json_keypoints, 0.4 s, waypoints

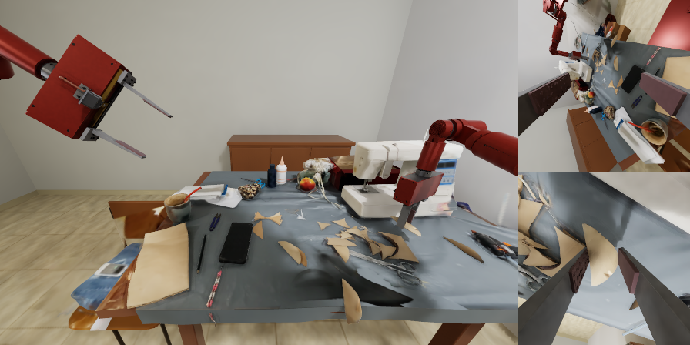R 583 -478 50, -2 2 -100, 47 -88 -3, 37. L 462 228 361, 6 -80 -60, -33 55 -77, 94. Base. Camera 99 0 426, 92 1 -38, 2 -100 0
{"right": {"points": [585.9, -480.1, 169.6, 569.7, -452.9, 50.4, 596.5, -503.3, 48.9]}, "left": {"points": [454.9, 323.7, 432.0, 443.5, 258.8, 316.6, 480.7, 196.3, 404.4]}, "base": [0.0, 0.0, 0.000]}

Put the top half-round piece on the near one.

{"right": {"points": [565.9, -574.1, 161.7, 563.5, -552.0, 41.5, 568.0, -598.0, 41.9]}, "left": {"points": [454.8, 323.7, 432.0, 443.5, 258.9, 316.6, 480.6, 196.3, 404.3]}, "base": [0.0, 0.0, -0.002]}
